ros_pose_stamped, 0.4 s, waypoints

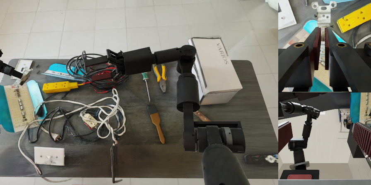R 514 -98 243, -25 97 0, 0 -1 -100, 84. L 565 221 143, 24 -9 -97, -35 -94 0, 6. Camera 174 -272 764, 45 0 -89, 1 -100 0
right_pose: {position: {x: 0.5144, y: -0.0981, z: 0.2431}, orientation: {x: -0.704, y: -0.086, z: 0.089, w: 0.700}}
right_gripper: {position: 0.0838}
left_pose: {position: {x: 0.5651, y: 0.2208, z: 0.1434}, orientation: {x: 0.976, y: -0.179, z: 0.125, w: 0.021}}
left_gripper: {position: 0.0056}

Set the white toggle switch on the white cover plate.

right_pose: {position: {x: 0.5144, y: -0.0982, z: 0.2429}, orientation: {x: -0.704, y: -0.086, z: 0.089, w: 0.700}}
right_gripper: {position: 0.0856}
left_pose: {position: {x: 0.6699, y: 0.3123, z: 0.1202}, orientation: {x: 0.991, y: -0.038, z: 0.127, w: 0.002}}
left_gripper: {position: 0.0000}
